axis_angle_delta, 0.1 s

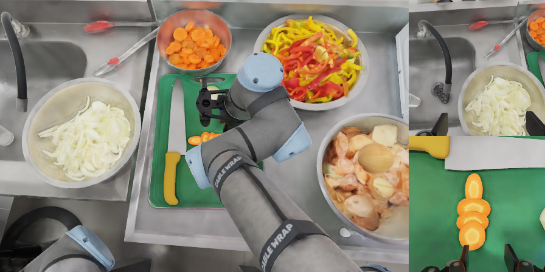R 460 -112 58, 1 19 -98, 99 11 3, 44. L 372 334 417, 48 -1 -88, -3 -100 0, 88. Camera 171 -107 808, 33 6 -94, 8 -100 -4

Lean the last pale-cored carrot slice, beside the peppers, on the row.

right position: 7.6 -4.1 -0.5; rotation: -0.73 -0.29 0.61 22.1; gripper: 4.4
left gripper: 8.8
